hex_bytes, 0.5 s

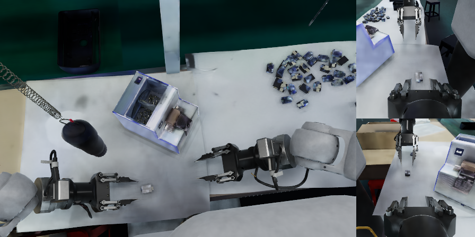R 55 829 108, -78 62 -9, -12 0 99, 42. L -113 843 55, 76 64 8, 11 -1 -99, 43. Camera 879, 0 96 29, 100 0 0

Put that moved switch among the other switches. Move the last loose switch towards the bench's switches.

8B57AB9138257F87E48287327C86C473580589F7BD
